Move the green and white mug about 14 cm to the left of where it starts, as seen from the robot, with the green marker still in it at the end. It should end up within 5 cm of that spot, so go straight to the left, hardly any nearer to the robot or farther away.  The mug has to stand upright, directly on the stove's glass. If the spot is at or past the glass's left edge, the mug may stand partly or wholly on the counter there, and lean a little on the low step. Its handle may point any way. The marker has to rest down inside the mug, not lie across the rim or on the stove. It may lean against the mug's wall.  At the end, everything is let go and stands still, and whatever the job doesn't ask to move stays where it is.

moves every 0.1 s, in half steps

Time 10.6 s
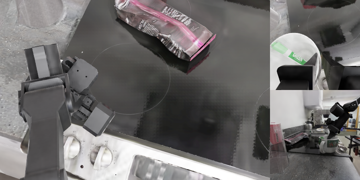C562 R470682346512585552582520447007

hold
hold
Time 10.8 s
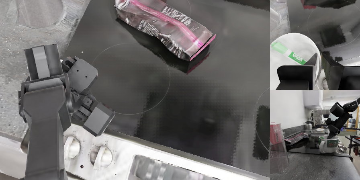C562 R470682346512585552582521447007

hold
R502502499500500500523
R500502500500500500523
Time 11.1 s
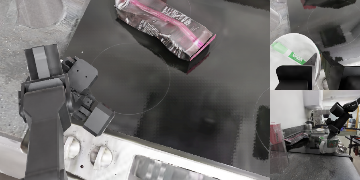C562 R470681346512584552582521447020

R500500500500500500520
R499504498
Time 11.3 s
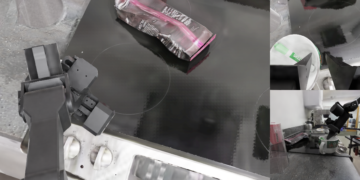C562 R470681346512584553582521447029

R499504498
hold
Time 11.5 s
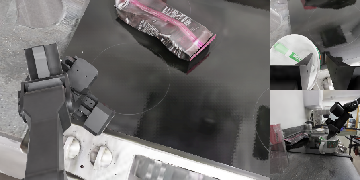C562 R470681346512584553582521447028

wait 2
R501490496
R500476492
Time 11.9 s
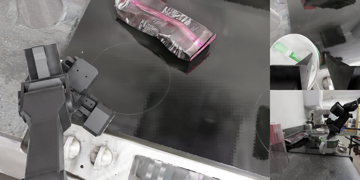C562 R470681345512584552582521447028

R495450483
R494430477
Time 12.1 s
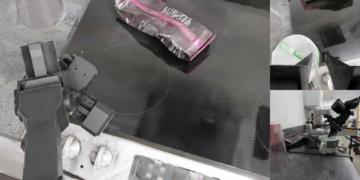C562 R469675344512585552582521447028

R493430475
R494436479
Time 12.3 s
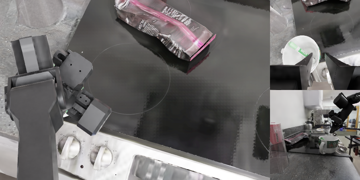C562 R469668341512584552582521447028

R496456485
R497468490
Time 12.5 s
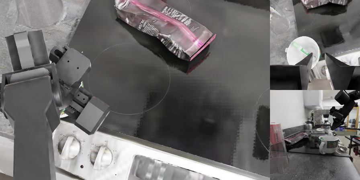C562 R468664340512584552582521447028

R498486494
R498494499
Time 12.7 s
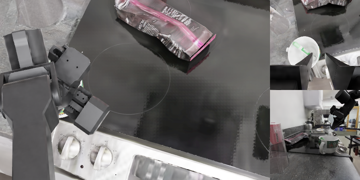C562 R468663340512584552582521447028

hold
hold
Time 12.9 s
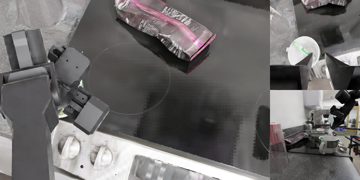C562 R468663340512584552582521447028

hold
hold
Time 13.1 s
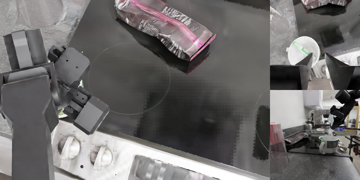C562 R468663340512584552582521447028

hold
hold
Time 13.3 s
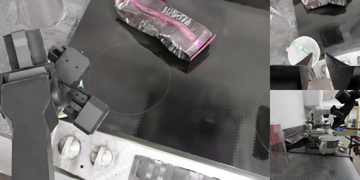C562 R468663340512584552582521447028

hold
hold
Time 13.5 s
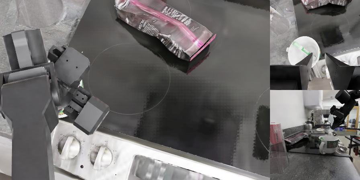C562 R468663340512584552582521447028

hold
hold
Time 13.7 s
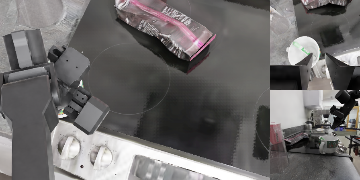C562 R468663340512584552582521447028

hold
hold
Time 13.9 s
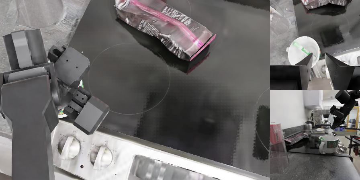C562 R468663340512584552582521447028

done
